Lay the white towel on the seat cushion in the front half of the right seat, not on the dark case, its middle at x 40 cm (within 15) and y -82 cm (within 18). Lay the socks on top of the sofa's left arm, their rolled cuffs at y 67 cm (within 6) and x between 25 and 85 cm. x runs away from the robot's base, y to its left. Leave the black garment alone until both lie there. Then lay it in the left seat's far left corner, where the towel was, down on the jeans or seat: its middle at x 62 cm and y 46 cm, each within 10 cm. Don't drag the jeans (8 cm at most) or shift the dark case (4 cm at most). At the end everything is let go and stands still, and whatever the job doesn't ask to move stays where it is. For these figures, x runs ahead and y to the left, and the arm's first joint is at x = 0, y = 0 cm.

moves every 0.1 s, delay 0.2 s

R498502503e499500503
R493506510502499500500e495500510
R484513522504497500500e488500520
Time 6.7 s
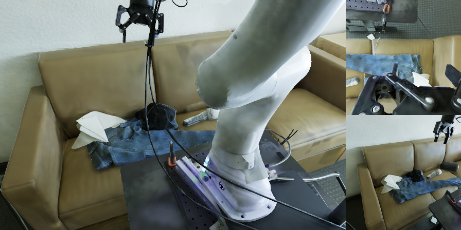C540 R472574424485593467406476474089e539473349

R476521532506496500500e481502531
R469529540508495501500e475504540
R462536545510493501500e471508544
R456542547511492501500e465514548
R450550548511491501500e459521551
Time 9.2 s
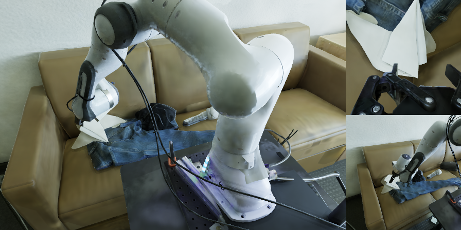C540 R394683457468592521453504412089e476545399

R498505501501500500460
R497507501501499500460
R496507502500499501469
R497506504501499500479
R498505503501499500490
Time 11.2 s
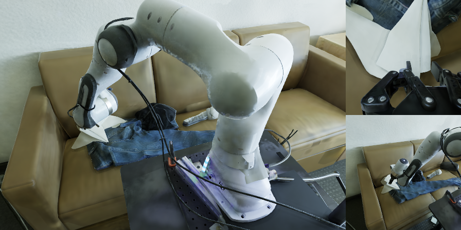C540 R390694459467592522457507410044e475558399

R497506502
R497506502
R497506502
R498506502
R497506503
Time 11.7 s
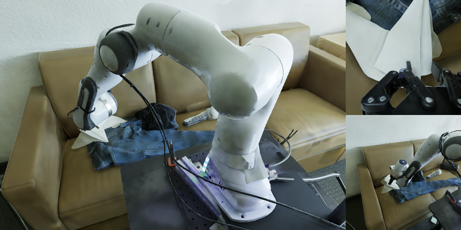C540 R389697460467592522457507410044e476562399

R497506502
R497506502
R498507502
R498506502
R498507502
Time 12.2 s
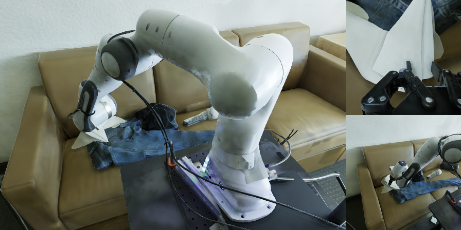C540 R388700461467592522457507410044e476566398

R498507502
R500500500
R500500500
hold
hold
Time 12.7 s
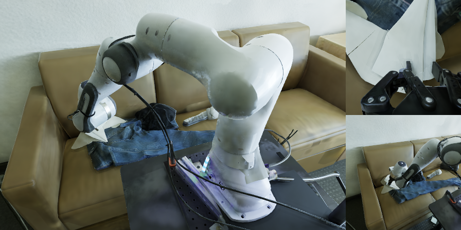C540 R387701461467592522457507410044e476569398

R500501501500500500460
R500502501500500500460
R500502501500500500460
R501504502500500500469
R503504504501500500479
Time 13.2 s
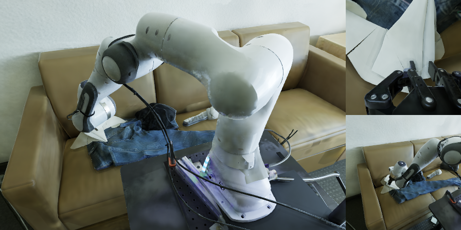C540 R386701460467592522457506410021e476568398

R503504504501500500488
R503504504501500500488
R503504504501500500488
R503504504
R503503504
R503503504
R503503504
R506495502
R509487500
R512480499
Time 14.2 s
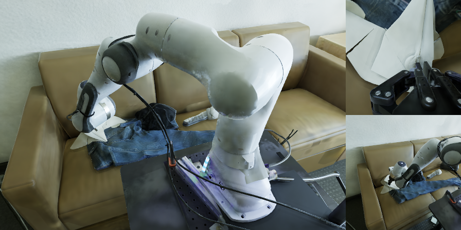C540 R386701460467592522457506410012e476566398

R512477497
R510477496
R511479495
R512478495
R513477495
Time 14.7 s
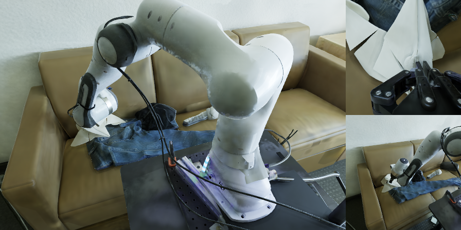C540 R391690459467592523457507410010e476553399

R518471494
R522466493
R529459492
R533456493
R538457494
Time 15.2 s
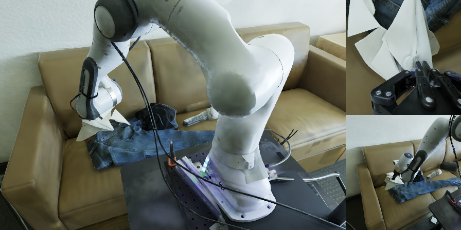C540 R400675456467592523457507410010e480535399

R539460494
R540461494
R539461494
R540460495
R539461495
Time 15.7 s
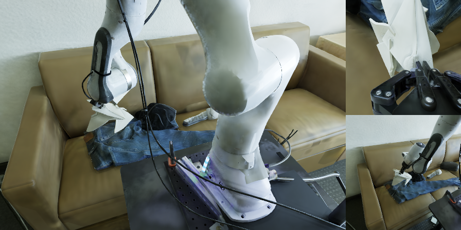C540 R419655455467592523457507410010e493512399

R539461495
R539461494
R524476495
R508492497
R495503497
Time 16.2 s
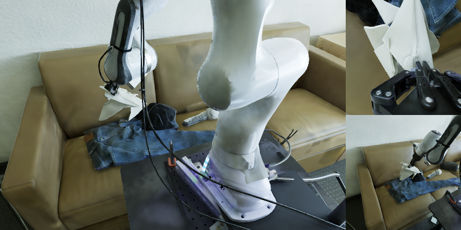C540 R438636453467592523457507410010e508496396

R497502499
R501498501
R501498500
hold
hold
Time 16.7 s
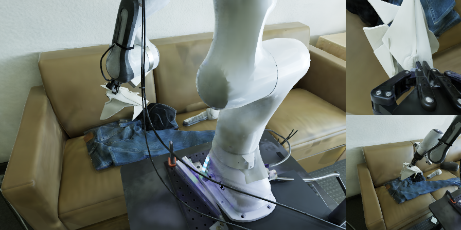C540 R437637453467592523457507410010e510494395

hold
hold
hold
hold
R515500502500502500491
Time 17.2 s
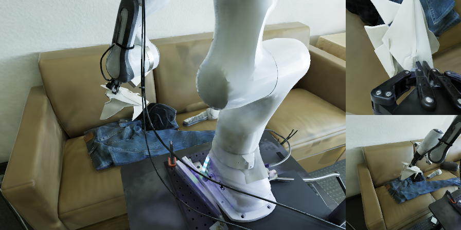C540 R437637452467592523457507410009e511494395

R530499503500503499491
R538498503500503499491
R534498502500503500491
R532499503501504500491
R533499503501504500491
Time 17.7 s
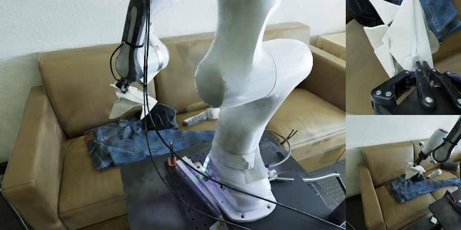C540 R450636454469592524453507412009e516491395

R533498502501504500491
R534498503500504500491
R534499503500504500491
R533499503500504500491
R533498503501505500491
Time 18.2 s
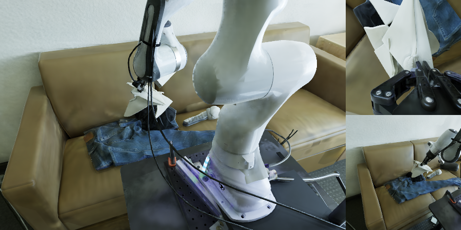C540 R468636455472592528446508416009e523489394

R532498502501505500491
R532499503501505499491
R534499504501505499491
R533499505501505500491
R533499504501505500491
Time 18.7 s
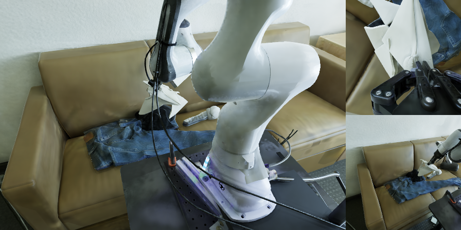C540 R486636457476592532438510422009e529487393

R534500505500505500491
R532500505500505499491
R533500505501506500491
R533500505501506500491
R532500505501506500491
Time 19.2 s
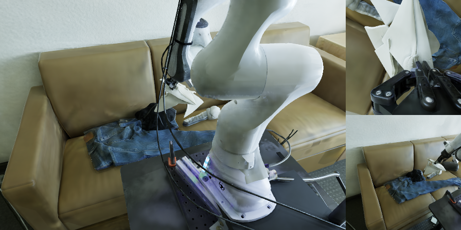C540 R504635459480591535430511429009e536486393

R534501507501506499491
R533501507501506499491
R532502506501506499491
R533502508501506500491
R532503508501506500491
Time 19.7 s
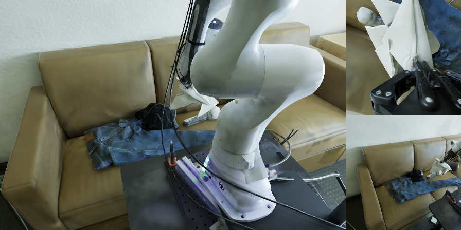C540 R522636462485591539422514438010e541486393

R532503509501506500491
R532503510501507499491
R532503509501507500491
R532504509501507500491
R533504510501506500491
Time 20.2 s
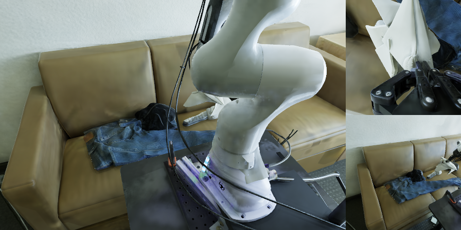C540 R539637466491590542415515449010e547487395

R532504510500506499491
R531503510500507500491
R532503509501507500491
R533504510501507500491
R532504510501507499491
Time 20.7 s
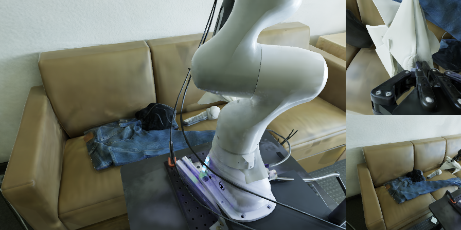C540 R556638470498590544410517461010e553489397

R531503510501506499491
R533503509501507499491
R534504509500507500491
R533505510500507500491
R532504511501507500491
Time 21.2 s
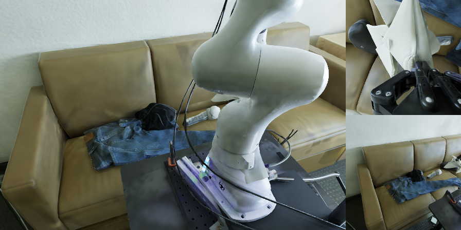C540 R574639473505589545406519473010e558492399

R532504510501506499491
R532504509501506499491
R533503510501507500491
R533504509500507500491
R533504510500507500491
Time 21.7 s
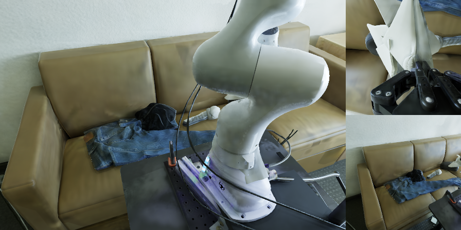C540 R591640478512588546403520486010e564496401

R533504511501507500491
R532504510501506499491
R533506509500506499491
R533505510500507500491
R533505511501506500491
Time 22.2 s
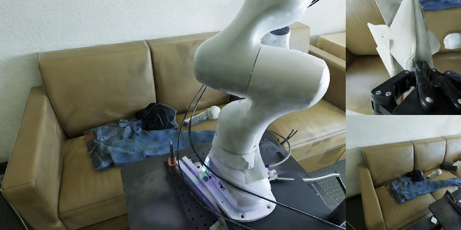C540 R608641481518587545402521498010e570500402

R533507510501506499491
R532510509500506499491
R531509511500506500491e513515506
R532510510500506500491
R534513509501506500491
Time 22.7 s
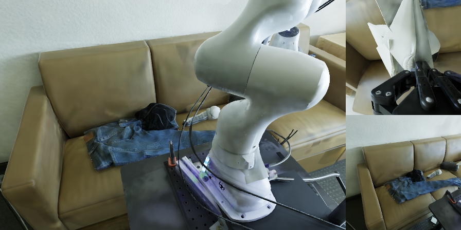C540 R625644486524587544403522510010e576506405

R531515510501506499491
R529516512501505499491
R530517510500505499491
R530517509500505500491
R530519509500505500491
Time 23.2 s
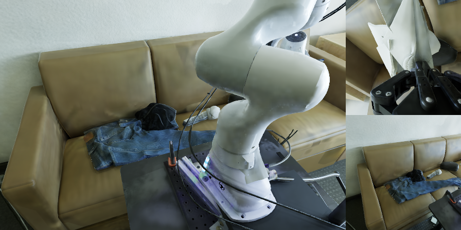C540 R641651490529586542405523520010e583516408

R529521510501505500491
R527521510501505499491
R526523510501505499491
R526523510500505499491
R526524510500504499491
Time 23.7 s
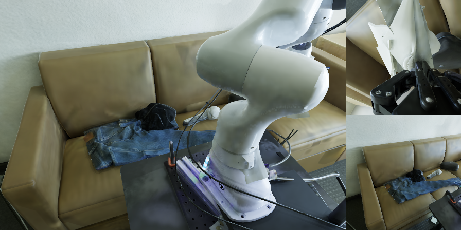C540 R656661493534585541407523530010e589530410

R526524509500504500491
R527525508500504500491
R526524509500503500491
R525524511501503499491
R525525510
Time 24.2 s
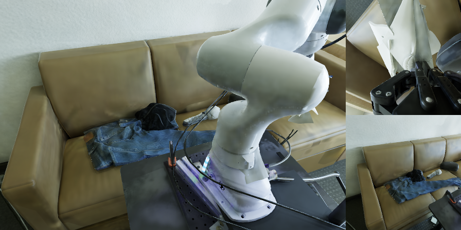C540 R669673496537585538410523537010e593546411

R524522509500502499491
R516514506
R511511506
R509511506
R513513504
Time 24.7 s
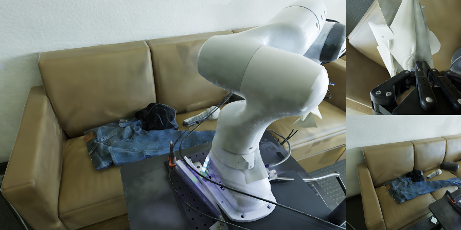C540 R678682499539584538411524540010e596562409

R511511503
R506509503
R505507503
R505507502
R505507502
